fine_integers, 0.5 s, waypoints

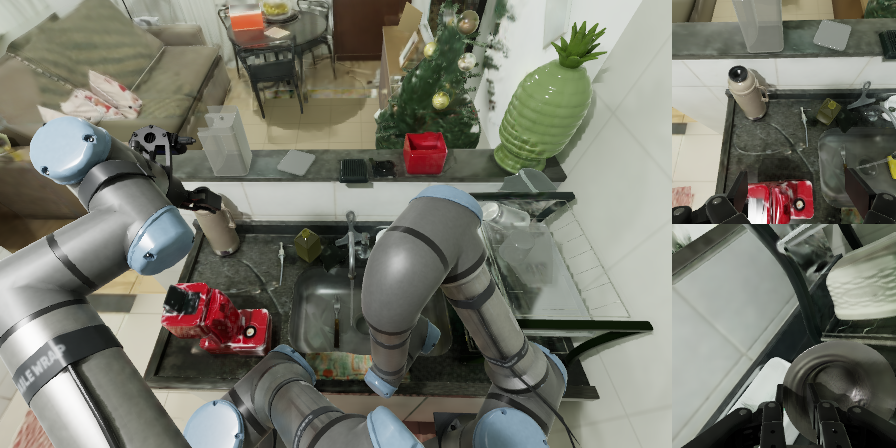R 521 -207 124, 77 -50 -40, -64 -55 -54, 25. L 372 340 548, 47 3 -88, 2 -100 -2, 87. Camera -51 22 1042, 62 4 -79, 3 -100 -3
52091,-20747,12423,-21452,14798,-17013,2488,37218,34008,54802,-30243,-285,-7599,8734

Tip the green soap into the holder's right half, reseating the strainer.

41164,-14381,2093,-22489,18333,-10310,1547,37219,34008,54808,-30242,-284,-7600,8739
